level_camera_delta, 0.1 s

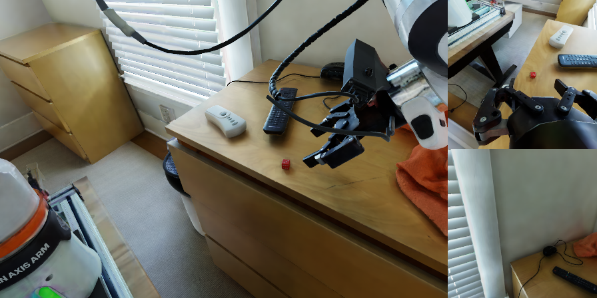R 101 373 439, -72 65 25, 35 2 94, 88. Camera 435, -10 62 78, 99 17 0

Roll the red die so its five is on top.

R506500501504503504500
